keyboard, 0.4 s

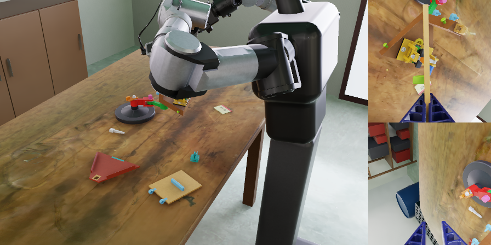R -5 478 1504, -84 54 3, 53 83 -19, 17. L -17 497 1193, -12 81 58, -16 -59 79, 5. Camera 788, 0 51 86, 100 0 0

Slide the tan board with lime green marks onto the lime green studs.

R> x1 L> a6 f21 w3 k5 e10 j12 x5
